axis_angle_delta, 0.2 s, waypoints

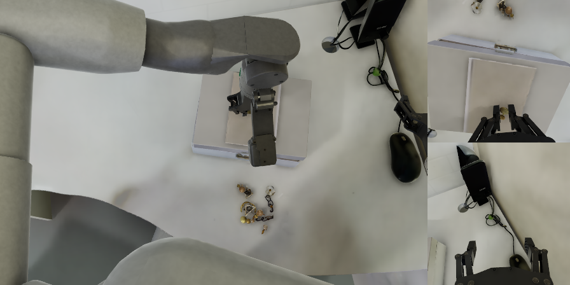R 474 -234 226, 82 10 -57, 12 -99 -1, 72. L 400 56 130, 1 0 -100, -42 91 0, 13. Camera 126 37 917, 23 8 -97, 32 -95 0

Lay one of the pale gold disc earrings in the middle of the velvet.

left position: 1.0 0.3 -1.6; rotation: 0.00 0.01 1.00 6.2; gripper: 1.0
